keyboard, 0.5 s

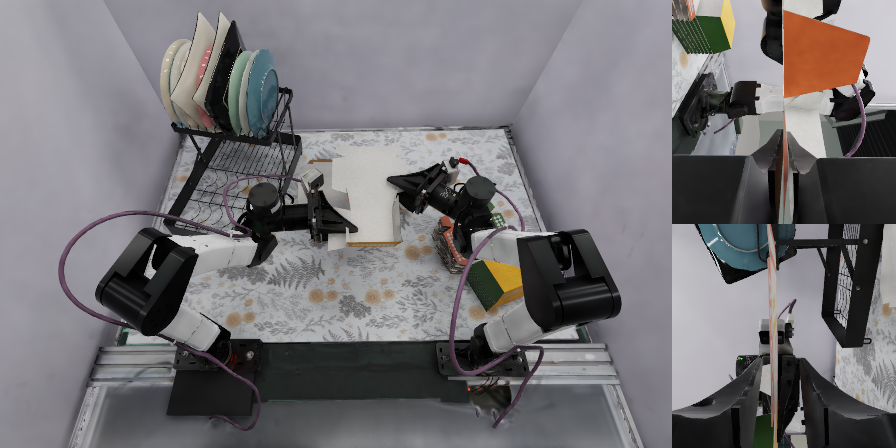R 118 626 486, -76 0 65, -2 100 -2, 29. L 21 618 364, 100 0 7, 0 -100 2, 2. Camera 849, -2 86 52, 100 2 0

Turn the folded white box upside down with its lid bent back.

R> w1 x23 L> x2
